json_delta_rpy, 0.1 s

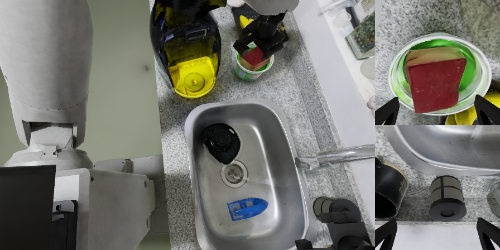R 637 -124 324, 35 0 -94, -1 100 -1, 88. L 582 463 297, 9 5 -99, -44 90 0, 83. Base. Camera 284 56 840, 4 29 -96, 99 -12 0

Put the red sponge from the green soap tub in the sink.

{"right": {"grip": 1.00}, "left": {"position": {"x": 1.0, "y": -1.6, "z": -0.5}, "rotation": {"roll": -0.2, "pitch": -0.1, "yaw": -0.2}}}
